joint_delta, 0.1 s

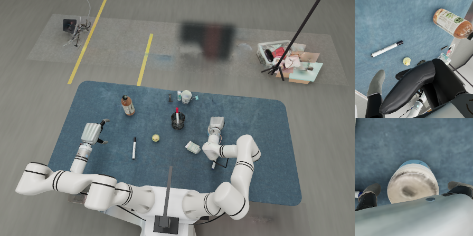R joints 60 -94 15 -85 -1 71 -70, 480 -231 63, 1 0 -100, 99 -10 1, 105, tips 1 67 142, -2 163 141, -16 85 90, -29 92 71, -48 91 67. L joints -5 -61 -2 -99 90 86 1, 331 374 224, 43 -49 -75, 87 1 49, 103, tips 3 70 139, 11 162 138, 21 84 89, 45 91 98, 52 87 60. Camera -99 -32 1259, 47 3 -88, 10 -100 2

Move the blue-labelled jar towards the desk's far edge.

R502503501500508494496458t501516493i497485503
